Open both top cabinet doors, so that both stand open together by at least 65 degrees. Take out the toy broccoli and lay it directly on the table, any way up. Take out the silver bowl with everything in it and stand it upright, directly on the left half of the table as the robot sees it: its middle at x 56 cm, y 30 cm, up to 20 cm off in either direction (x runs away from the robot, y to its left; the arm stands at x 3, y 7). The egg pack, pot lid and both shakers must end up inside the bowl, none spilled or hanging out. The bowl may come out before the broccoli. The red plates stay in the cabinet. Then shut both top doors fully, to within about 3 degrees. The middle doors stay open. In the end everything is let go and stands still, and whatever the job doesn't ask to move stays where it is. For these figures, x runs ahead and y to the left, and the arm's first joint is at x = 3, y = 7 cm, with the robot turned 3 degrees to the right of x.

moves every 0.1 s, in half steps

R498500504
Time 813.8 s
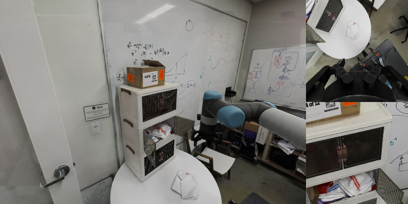C519 R569614384501600504597500478085

R496498518506498501500
R492496536508496501500
R485494561517494502500
R479490586522490503500
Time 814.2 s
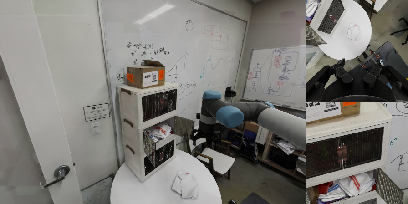C519 R568614388501600508598501479085

R470486610529488506500
R464480632536486505500
R455476651542484506500
R449470665548480507500
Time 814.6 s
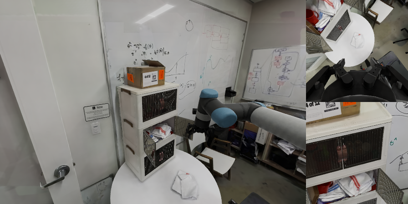C519 R565612403498598522599506484085

R443464677552478506500
R437458684556476508500
R431452686560476507500
R427446684562476506500
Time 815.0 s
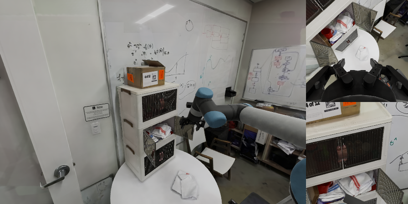C519 R558607424492590543599511495085

R422442680565474507500
R421440671566474505500
R419438663566474505500
R418438648566474505500
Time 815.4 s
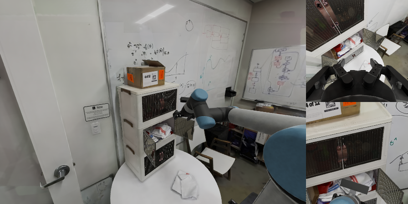C519 R549599446484575565599513509085

R419438633565476504500
R420438617565478504500
R424442602564478502500
R429446585561480502500
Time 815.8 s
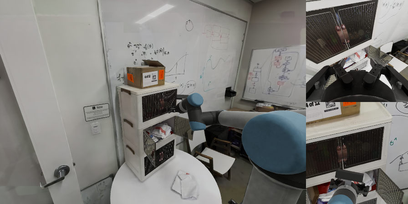C519 R539592461476554581597510522085

R433450570558482501500
R439456555553484501500
R444462542547486500500
R451470531543488501500
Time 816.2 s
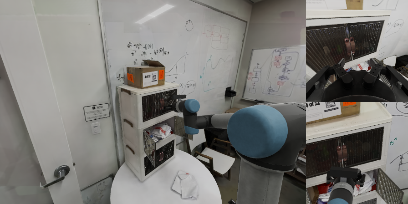C519 R533586468471537588595505529085

R460476523536490501500
R466482515528492501500
R477488510520494500500
R484494505512496499500
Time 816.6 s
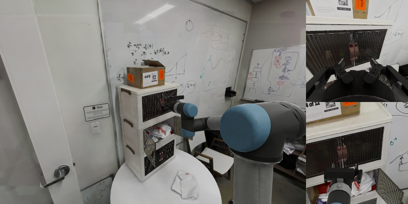C519 R528583471467523592594501533085

R490498503507496500500
R493502500
R496504501
R496504501
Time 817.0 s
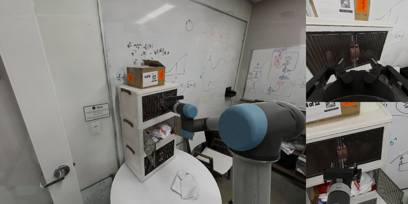C519 R527582471466520592594500535085

R497504500
R500504500
hold
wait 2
R492504506503510500460
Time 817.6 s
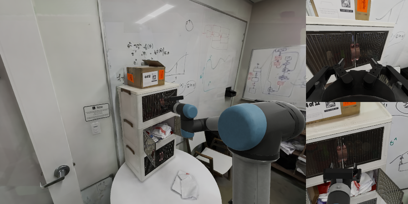C519 R527583471466520592594500535085

R484504515506520501460
R476504521508528501460
R469502525511534502490
R465500526512538503461
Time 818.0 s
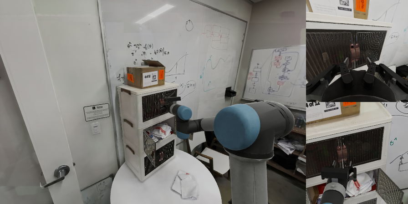C519 R525584473475518595597499525052

R463500527512538503475
R463500527515538504488
R463500527515538504489
R472498526512532503500
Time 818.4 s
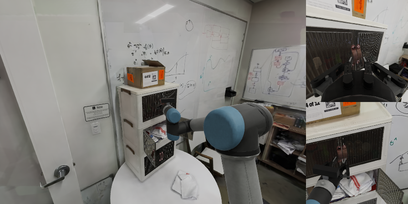C519 R521584477490512599600499510034

R484498525510526503500
R494498522507516502500
R504498522504510502500
R506496518
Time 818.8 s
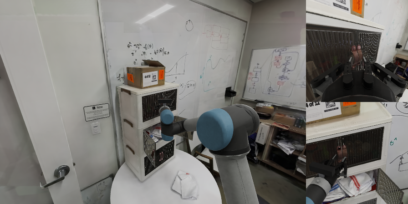C519 R520585480498509600600500502034

R509496516
R508496511
R507496510
R512496496
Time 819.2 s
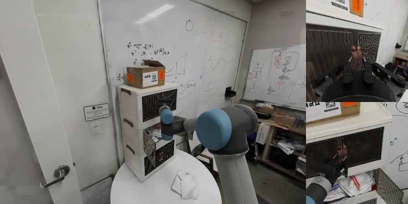C519 R520585481499509600600500501034

R518496484
R524496475
R528494467
R529494461
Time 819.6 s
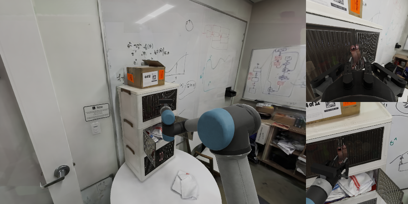C519 R522585479499509600600500501034

R529494458
R528494457500504500500
R527494455
R525492454501506502500
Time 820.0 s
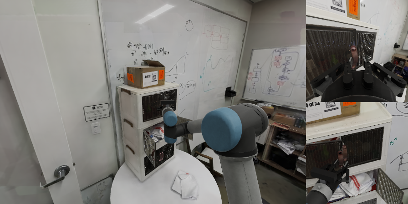C519 R524585474499510600600500501034

R523492453501506502500
R521492452501508502500
R521492452503508500500
R519492451503510500500
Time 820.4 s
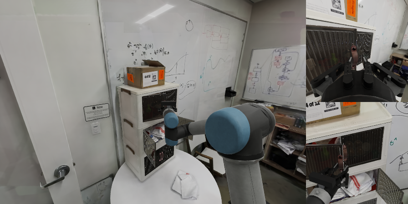C519 R527585468502510600600500498034

R517492450503510500500
R516492448501510502500
R515492449501510502500
R513492448501510502500
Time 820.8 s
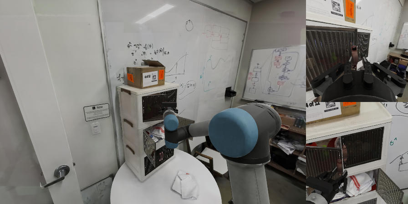C519 R528585463505509599600500495034

R511492447501510502500
R509492448500510500500
R507492450500508500500
R507490460501508502500
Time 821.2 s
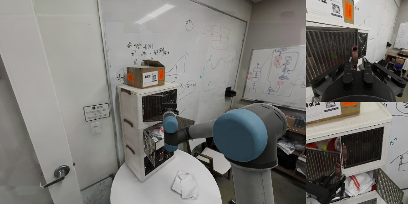C519 R529585457509510599600499491034

R505490464503506500500
R505490466503506500500
R505490466503506500500
R505490466501506502500
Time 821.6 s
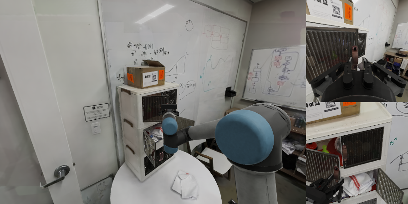C519 R529585453510509599599499490034

R503490468501506502500
R504490475
R504490482
R500490487
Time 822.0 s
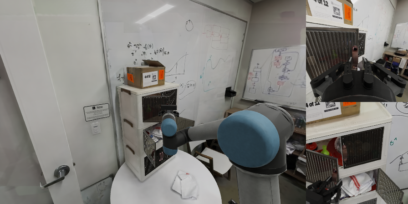C519 R528585450512510599599499488034

R496490491
R492490493
R489490496
R488492497
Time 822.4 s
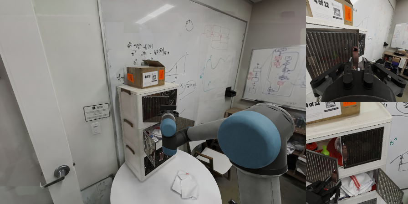C519 R528585449513509599599500487034

R489488488
R490482480
R492480479
R494480479
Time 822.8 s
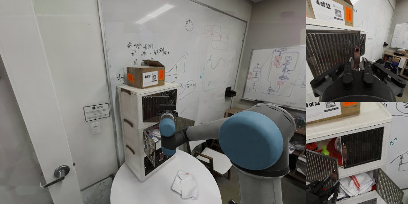C519 R526584448513509599599500487034

R495482484
R499486488
R498490491
R501492494
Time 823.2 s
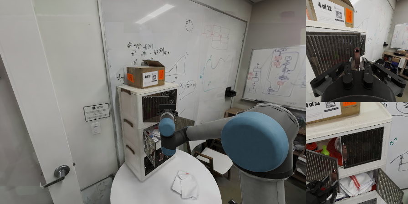C519 R526583447513509599599500487034

R501494494
R500494497
R500494497
R500496497
hold
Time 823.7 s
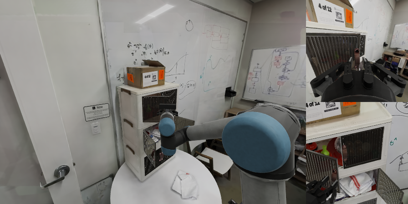C519 R526582446513509599599500487034

hold
hold
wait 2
R510502500500490487500
R520502500501478474500
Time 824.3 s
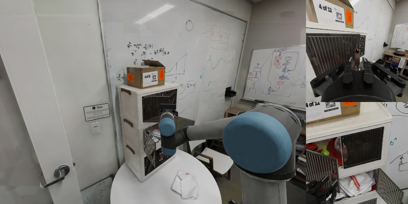C519 R526582446512509599599499488034

R529502498501468462500
R536502498501462454500
R539502499502458449500
R540502500503458448500
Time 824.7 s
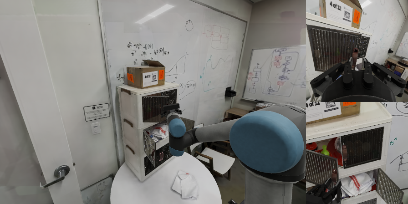C519 R529582446501508600599484501034

R538500501505458446500
R536500505507460445500
R532500509510460443500
R530500513513462443500
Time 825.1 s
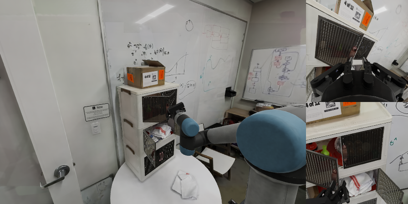C519 R534582446483508598590460519034

R526500515514464442500
R523500518515464444500
R523500520517464442500
R520500523518464444500
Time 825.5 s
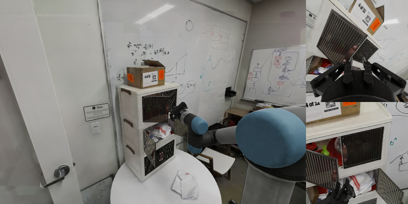C519 R536582449470508595574439528034

R516500525520464443500
R515500526523464443500
R510502530524464445500
R507500532527462445500
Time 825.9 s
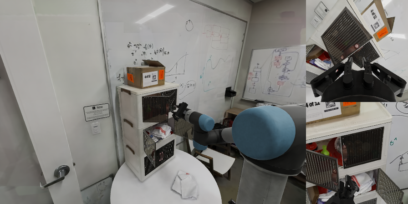C519 R538582451457508590553421532034

R501500534529462448500
R496502538529462448500
R487502537531460452500
R480502537533460453500
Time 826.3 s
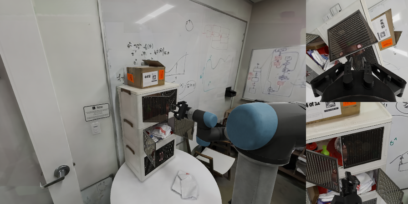C519 R537582455445508583529409528034

R473502535532462456500
R469502533532464459500
R467502532531464462500
R465504531533466463500
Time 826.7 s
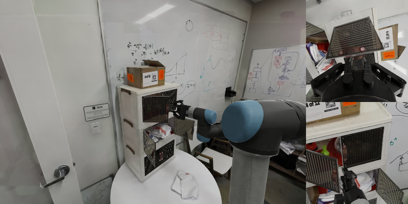C519 R533582459434508575509402518034

R468504527529470468500
R472504523525474474500
R480502507518482481500
R487502490510488487500
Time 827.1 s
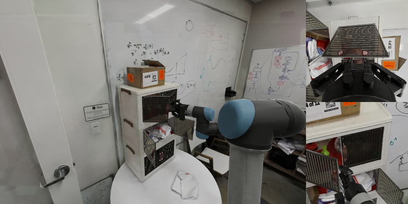C519 R529582461427508568496400508034

R494502475507494492500
R497502465
R497502460
R497502455
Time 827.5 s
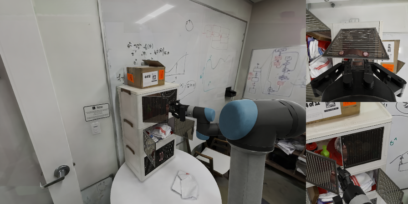C519 R528582457426509566493400506034

R494500452
R493500450
R491500452500502500500
R489500451
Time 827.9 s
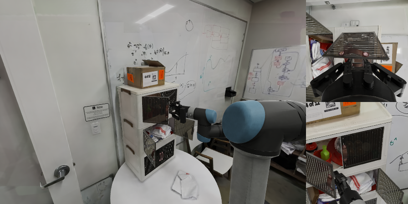C519 R527582451426509567493400506034

R487500452500506500500
R487500452
R484500452500506500500
R481500452
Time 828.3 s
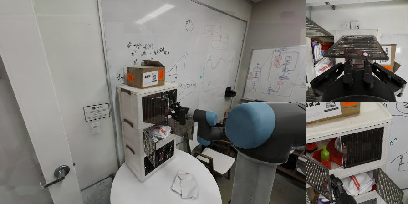C519 R526582447427509568493400506034

R481500452500506500500
R479500451
R478500454500506500500
R478500454500506500500
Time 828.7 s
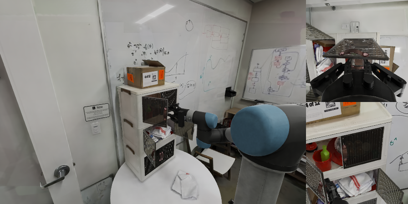C519 R524582440429509570494400507034

R477500455500508500500
R477500455500508500500
R475500456500508500500
R473500458501506502500
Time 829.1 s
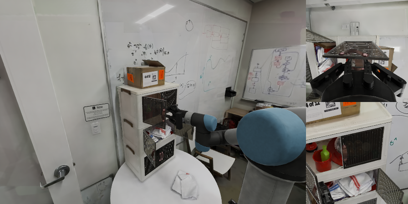C519 R521582435431509572494400507034

R473500460501506502500
R473500463
R477500470500504500500
R480500473
